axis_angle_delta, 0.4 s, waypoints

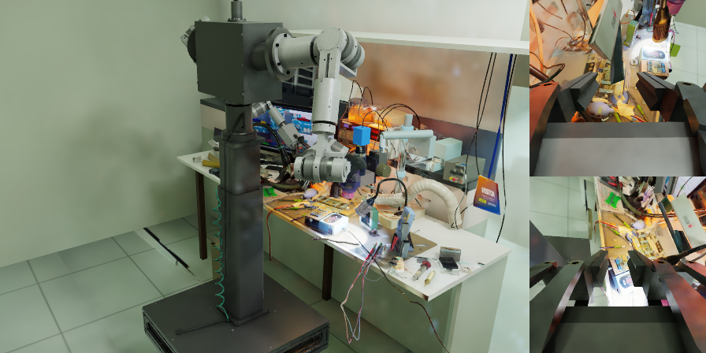R 297 -123 228, 39 59 -71, 92 -15 37, 29. L 507 110 222, 23 -65 -72, -94 -33 0, 54. Base. Camera -896 -1446 907, 56 76 -34, 81 -59 0

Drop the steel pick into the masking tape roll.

right position: 0.1 0.0 0.1; rotation: 0.21 -0.65 0.73 0.1; gripper: 3.0
left position: 0.2 -0.4 -0.2; rotation: 0.66 -0.41 -0.63 0.4; gripper: 4.9
base: 0.0 0.0 0.1
